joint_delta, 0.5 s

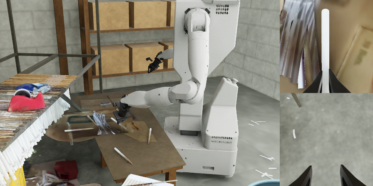R joints 33 -47 -23 82 -59 -34 -4, 363 -755 135, 52 -27 -81, -46 -89 0, 41. L joints -1 42 -29 -92 9 36 30, 477 239 59, 34 -37 -87, -76 -65 -2, 9. Torso joints -537. Base. Camera 120 1944 900, 12 -93 -34, -99 -13 0

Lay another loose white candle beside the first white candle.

R500500500500500500500501 L501401590537546585381491
